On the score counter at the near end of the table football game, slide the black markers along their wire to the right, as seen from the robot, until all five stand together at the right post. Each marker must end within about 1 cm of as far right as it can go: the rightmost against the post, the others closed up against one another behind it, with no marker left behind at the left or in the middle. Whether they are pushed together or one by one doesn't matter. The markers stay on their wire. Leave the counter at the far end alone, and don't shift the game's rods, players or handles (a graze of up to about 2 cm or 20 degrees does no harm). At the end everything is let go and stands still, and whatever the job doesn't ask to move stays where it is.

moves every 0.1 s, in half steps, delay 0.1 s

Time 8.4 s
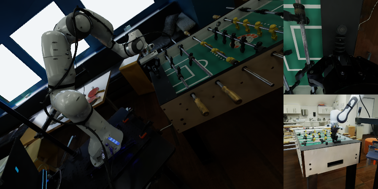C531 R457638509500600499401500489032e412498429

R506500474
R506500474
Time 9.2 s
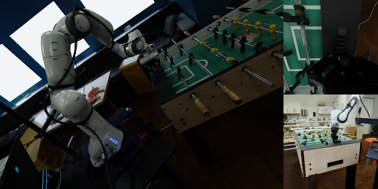C531 R457638508500600499401500489032e412497429

R506498474501500502540
R503494483501500502540
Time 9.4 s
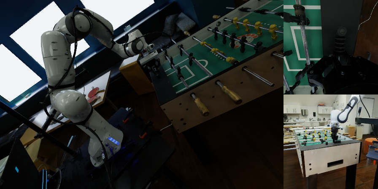C531 R457638508500600499401500489032e412497429

R498490497501498502540
R491468509503498500538
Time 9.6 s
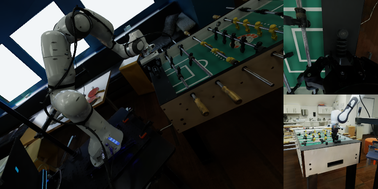C531 R458638506500600499400500491055e413497428

R488446514503496500529
R488418514501496502519
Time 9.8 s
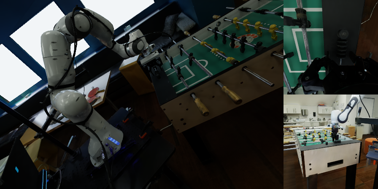C531 R459637507501600499400501491074e412497428

R484398509501496502510
R482396503
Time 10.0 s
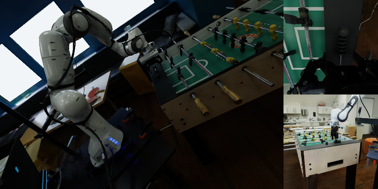C531 R459635508502600500400502491088e412496427

R482400498
R479424495499498506500
